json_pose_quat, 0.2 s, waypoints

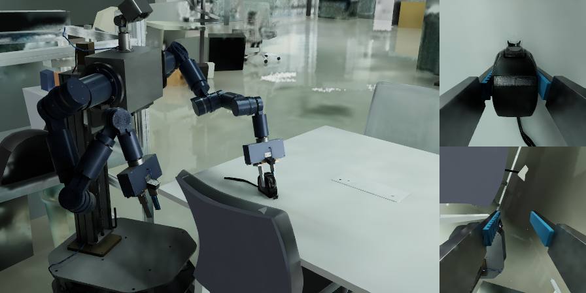R 310 -418 121, 28 3 -96, -8 -100 -5, 44. L 563 64 53, 23 -20 -95, -66 -75 0, 42. Camera 993 -1678 852, -32 88 -34, 94 34 0
{"right": {"position": [0.310, -0.418, 0.121], "rotation": [0.020, -0.989, 0.041, -0.142], "gripper": 0.044}, "left": {"position": [0.563, 0.064, 0.053], "rotation": [0.054, 0.924, -0.350, 0.146], "gripper": 0.042}}

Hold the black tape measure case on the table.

{"right": {"position": [0.312, -0.410, 0.130], "rotation": [0.037, -0.987, 0.070, -0.142], "gripper": 0.037}, "left": {"gripper": 0.000}}
